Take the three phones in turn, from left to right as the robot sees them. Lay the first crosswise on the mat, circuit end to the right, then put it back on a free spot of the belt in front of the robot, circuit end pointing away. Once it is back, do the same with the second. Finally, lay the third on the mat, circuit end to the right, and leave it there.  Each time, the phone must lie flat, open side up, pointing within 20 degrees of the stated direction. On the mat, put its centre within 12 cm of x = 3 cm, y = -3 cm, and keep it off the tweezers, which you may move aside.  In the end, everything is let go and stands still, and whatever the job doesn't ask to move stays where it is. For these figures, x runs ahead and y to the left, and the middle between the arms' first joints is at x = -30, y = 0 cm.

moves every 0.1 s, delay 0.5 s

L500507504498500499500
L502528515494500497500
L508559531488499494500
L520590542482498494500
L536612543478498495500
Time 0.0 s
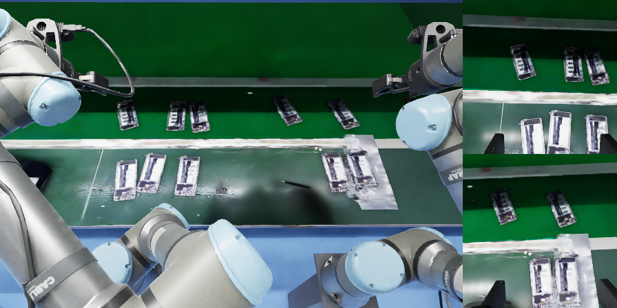C558 R602634377501588547600500498087 L410633377501588547600497502087

L552626535476499499500
L562628521477499503500
L563617506480499506500
L554594495485499507500
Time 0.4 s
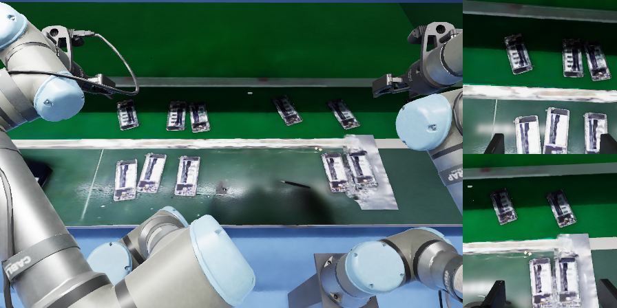C558 R602634377501588547600500498087 L411646384505592539600493503087

L535561493491500505500
L516528496496500503500
L504507499
hold
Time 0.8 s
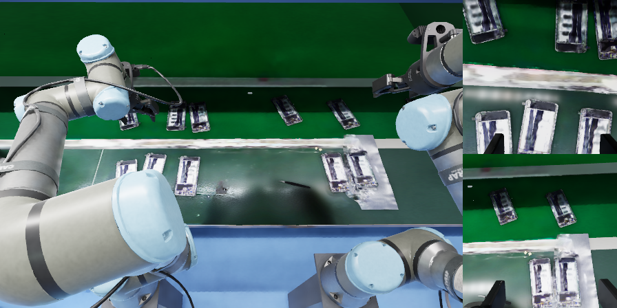C558 R602634377501588547600500498087 L429690395505599511600494507087

hold
hold
hold
L504501510
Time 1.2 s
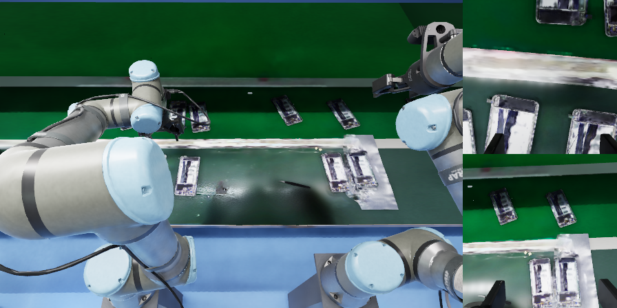C558 R602634377501588547600500498087 L441710394500600500600500508087

L515503535500498500500
L532509566500495500500
L549519587500493500500
L560529590500493499500
L559534576500494500500
L544527550500496500500
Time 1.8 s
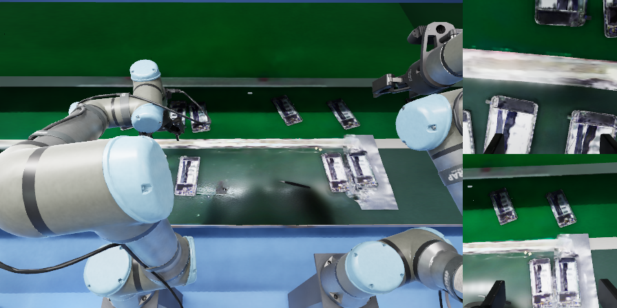C558 R602634377501588547600500498087 L442710396500600500600500508087

L522514522
L505504505
hold
hold
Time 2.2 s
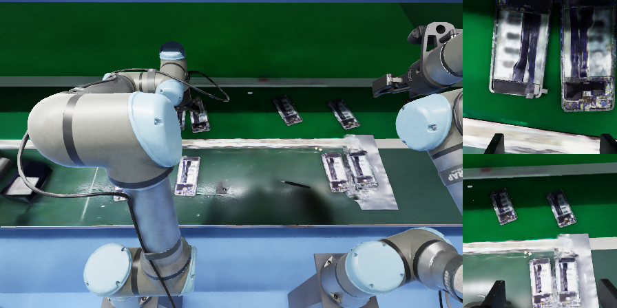C558 R602634377501588547600500498087 L459717426500600500599500516087

hold
hold
L501514506
L504541517
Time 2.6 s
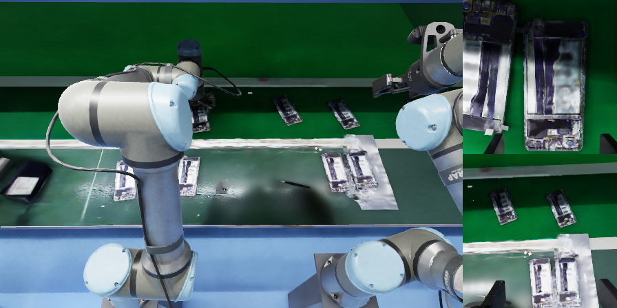C558 R602634377501588547600500498087 L467723435500600500598500519087

L505554521500501500500
L504536514
L501511504
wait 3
L500500500500500500460
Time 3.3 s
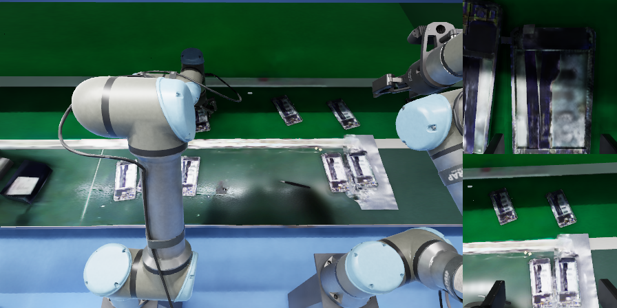C558 R602634377501588547600500498087 L468736440500600500598500518087

L500500500500500500460
L500500500500500500460
L500500500500500500460
L500500500500500500460
L500500500500500500460
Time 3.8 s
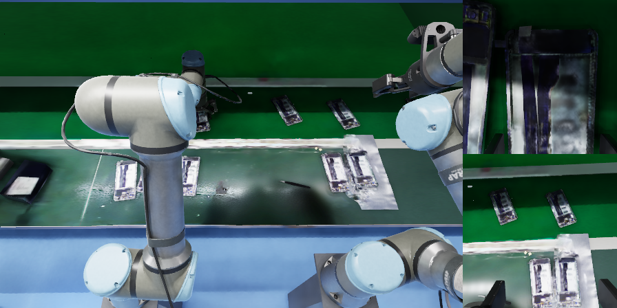C558 R602634377501588547600500498087 L468737440500600500598500518087

hold
hold
hold
hold
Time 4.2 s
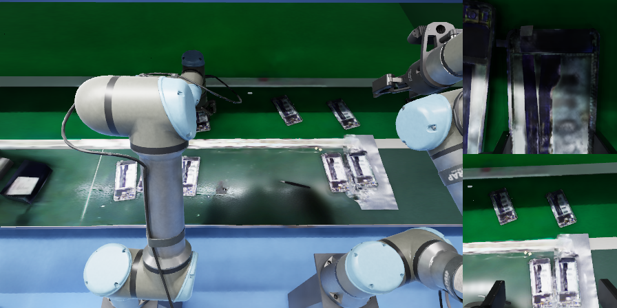C558 R602634377501588547600500498087 L468737440500600500598500518075

L500480500
L500460500
L500463501
L500483501
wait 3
L501500500
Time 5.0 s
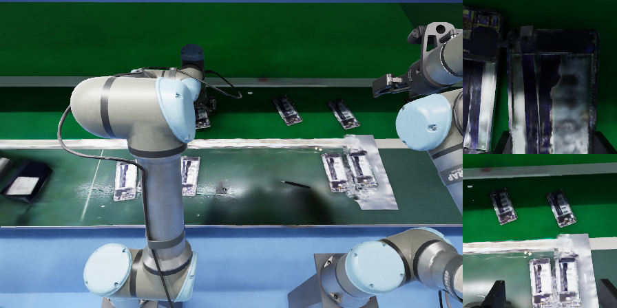C558 R602634377501588547600500498087 L468729440500600500598500518075

L504500497500498500490
L509501494500495500490
L514501489500492500490
L518501485500489500490
L521501481500487500490
L523502478501485500490
L526502475501483500490
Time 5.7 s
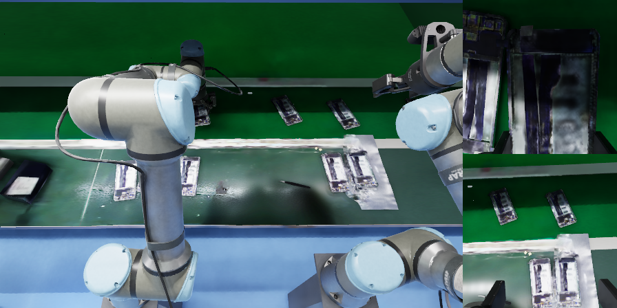C558 R602634377501588547600500498087 L468727440500600500598500519075

L528503472501481500490
L529503469500480500490
L529503466500479500490
L529503464500478500490
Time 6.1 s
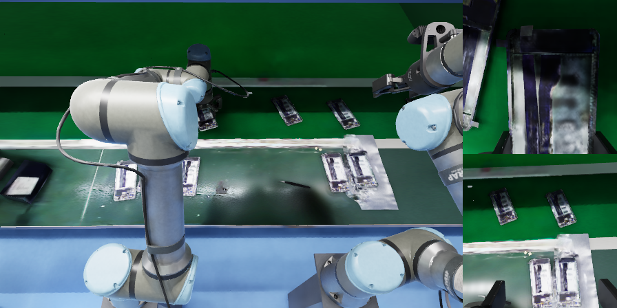C558 R602634377501588547600500498087 L475728434500600500595500533075

L530504462501477500490
L529504461501477500490
L527504459500476499490
L525503459500476499490
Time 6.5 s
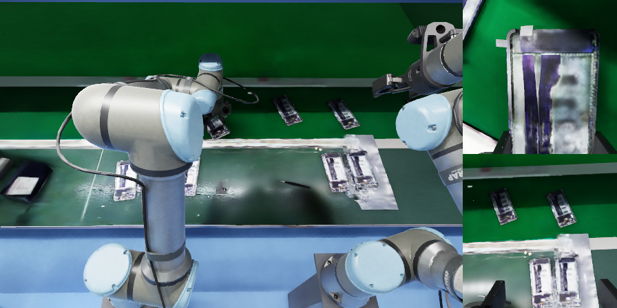C558 R602634377501588547600500498087 L485729424499600501584500554075

L524504458500477499490
L522503458500478500490
L520504459500478500490
L517503461500479500490
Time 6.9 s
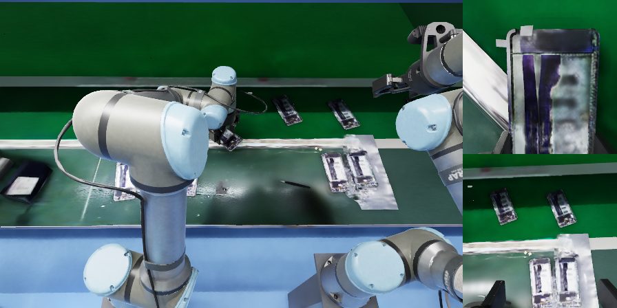C558 R602634377501588547600500498087 L496730411499600501565500576075

L516504463500480500490
L513503465500482500490
L511503468500483500490
L509503472500485500490
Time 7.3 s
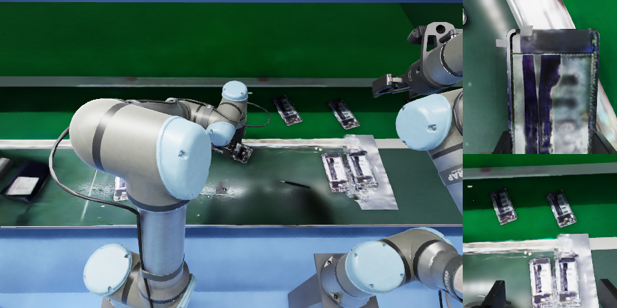C558 R602634377501588547600500498087 L505732396500600501541499591075

L507502476499487500490
L506502480499490500490
L504501485500493499490
L502501490500496500490
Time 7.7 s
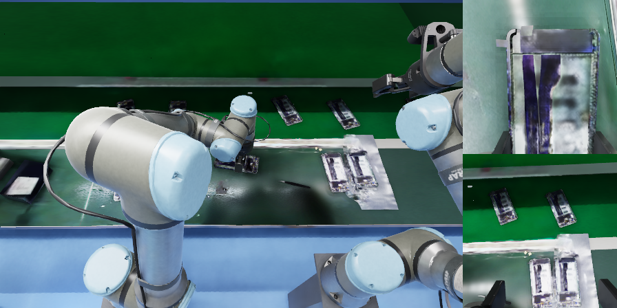C558 R602634377501588547600500498087 L510733383500600501517499598075

L501500496
hold
hold
hold
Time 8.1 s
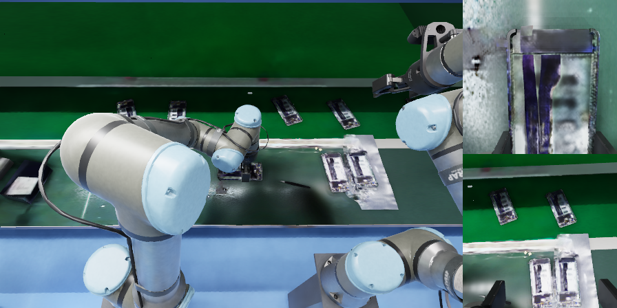C558 R602634377501588547600500498087 L513734374500600500502500600075

hold
L500502500
L500503500
L500503500
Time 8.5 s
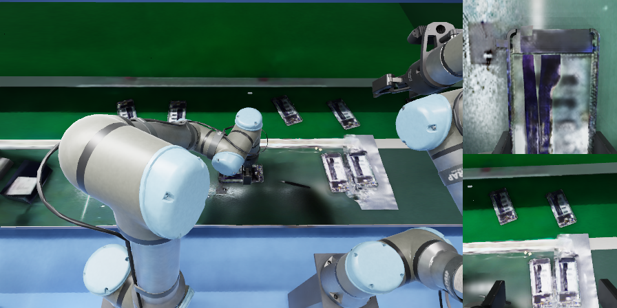C558 R602634377501588547600500498087 L514734373500600500500500600075

L500503500
L499503499
L499504499
L499504499
L500504500
L500504500
L500504500
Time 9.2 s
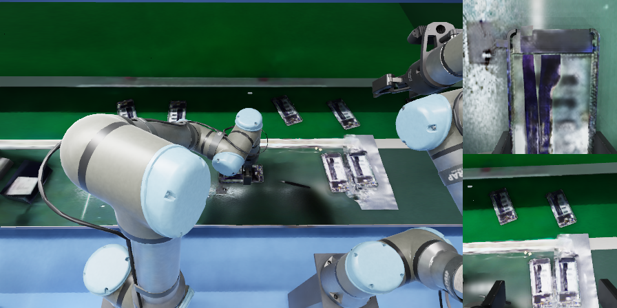C558 R602634377501588547600500498087 L514734373500600500500500600075

L500504500
L500503500
L499502499
hold
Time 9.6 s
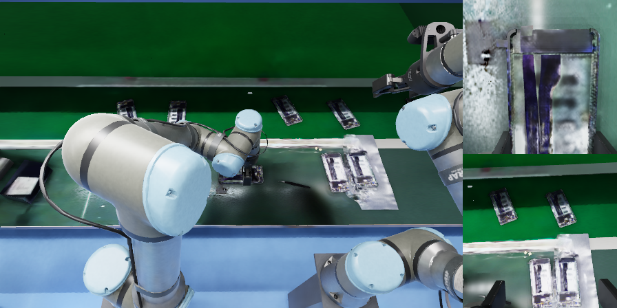C558 R602634377501588547600500498087 L514735373500600500500500600075

hold
L500500500
hold
hold
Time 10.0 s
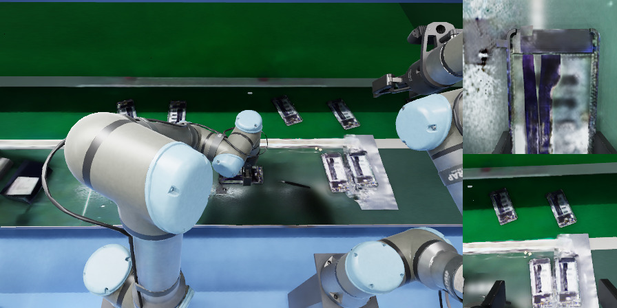C558 R602634377501588547600500498087 L514736373500600500500500600075

hold
hold
L500500500500500500514
L500500500500500500513
L500500500500500500513
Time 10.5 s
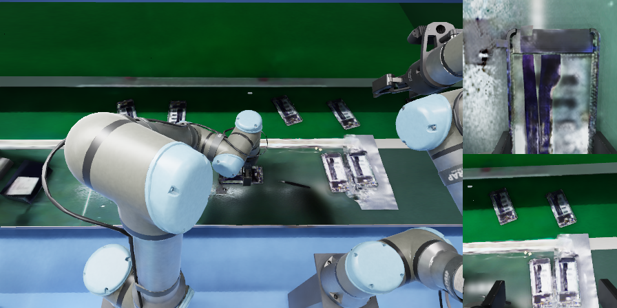C558 R602634377501588547600500498087 L514736373500600500500500600075

L500500500500500500507
hold
hold
hold
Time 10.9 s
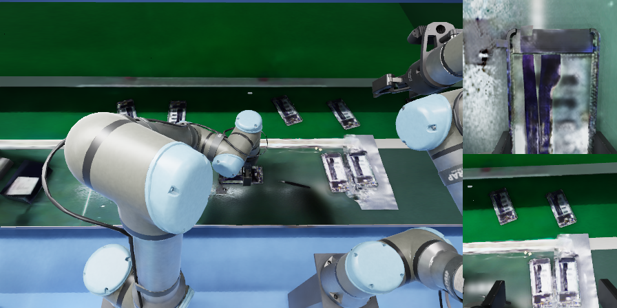C558 R602634377501588547600500498087 L514736373500600500500500600078

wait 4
L500486500
L500472500
L500474501
L500488501
hold
hold
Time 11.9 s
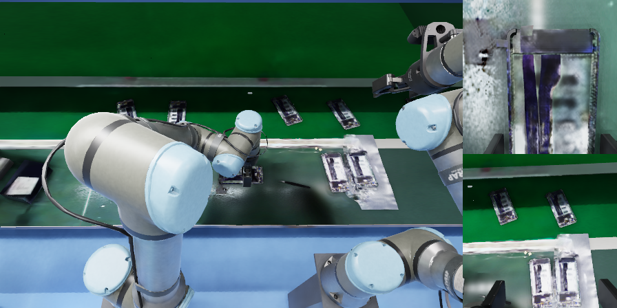C558 R602634377501588547600500498087 L514736373500600500500500600088

L500507501
L500520500
L500527499500499500500
L499518499
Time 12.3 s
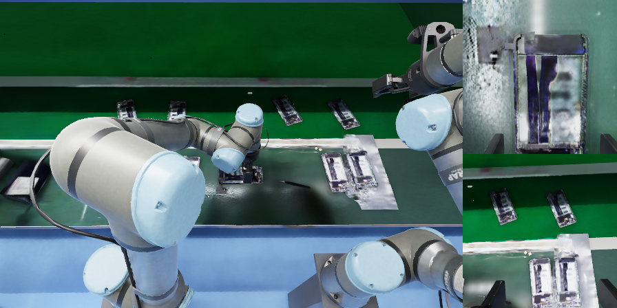C558 R602634377501588547600500498087 L514729373500600500500500600088

L500506500
L500501500
hold
hold
hold
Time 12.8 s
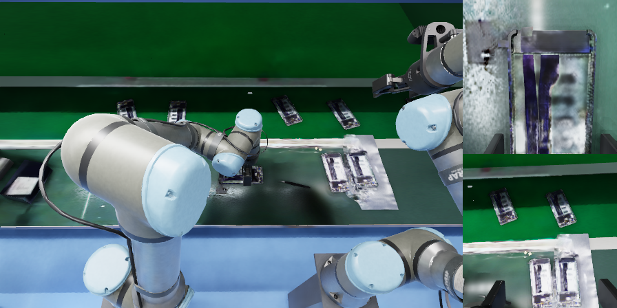C558 R602634377501588547600500498087 L514735373500600500499500600088

hold
L500500499500500500460
L500500499500500500460
L500500500500500500460
L500500500500500500460
L500500500500500500460
L500500500500500500460
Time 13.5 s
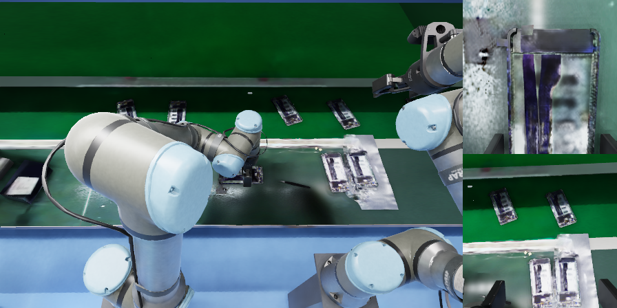C558 R602634377501588547600500498087 L514736373500600500499500600087

hold
hold
hold
hold
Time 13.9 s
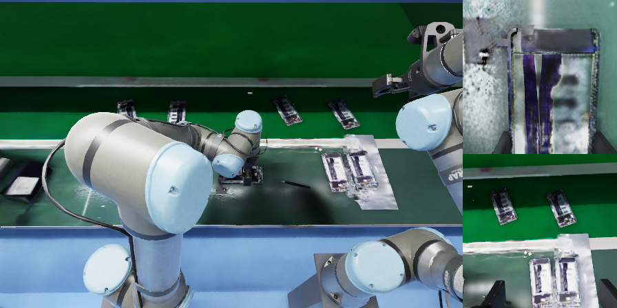C558 R602634377501588547600500498087 L514736373500600500499500600075

L500480500
L500460500
L500463501
L500483501
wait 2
L500500503500499500490
L500500510500494500490
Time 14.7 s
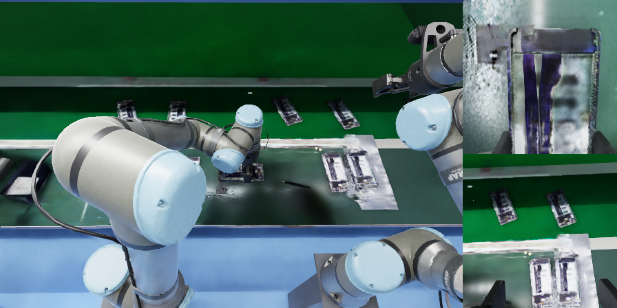C558 R602634377501588547600500498087 L514728373500600500499500600075

L499500521500488500490
L498501532500482500490
L497501543500477500490
L495502551500472500490
L492503558500467500490
L488504562500465500490
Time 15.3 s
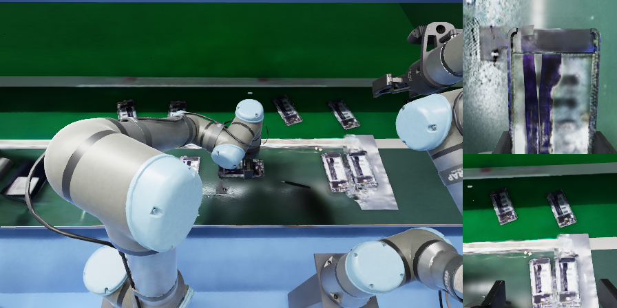C558 R602634377501588547600500498087 L514726375500600500495500600075

L485506565499463500490
L482507566499462500490
L480509566499461500490
L477509565500462500490
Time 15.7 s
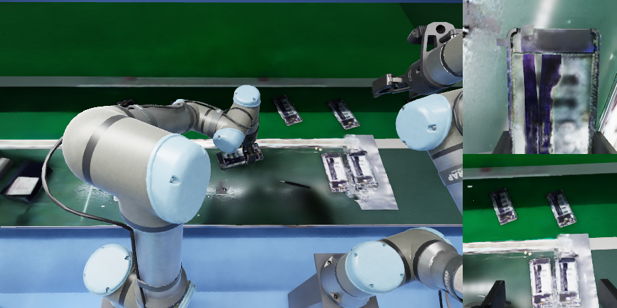C558 R602634377501588547600500498087 L512726391500600500465500594075

L475510562500463500490
L474510557500465500490
L474511550500468500490
L476510543500473500490
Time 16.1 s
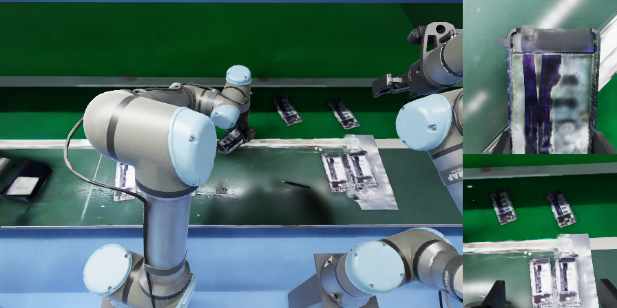C558 R602634377501588547600500498087 L506728414500600500427500568075

L479509535500478500490
L484507526500483500490
L489505515499489500490
L495503506499495500490
